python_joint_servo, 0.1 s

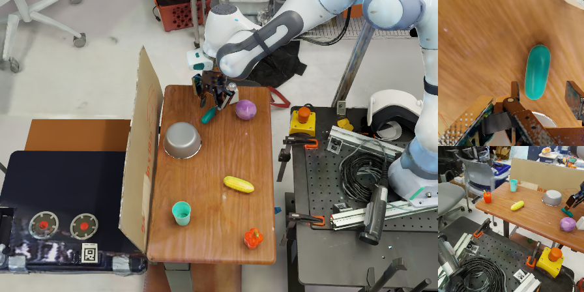R joints -45 36 26 -109 0 142 -84, 612 -181 47, 10 23 -97, -87 49 3, 50. Camera 517 695 1250, 4 -52 -85, -100 -8 0
arm.servo_j([-0.782, 0.626, 0.452, -1.898, -0.008, 2.482, -1.459])
arm.gripper.move(0.050)

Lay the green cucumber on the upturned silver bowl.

arm.servo_j([-0.777, 0.643, 0.447, -1.922, -0.012, 2.544, -1.454])
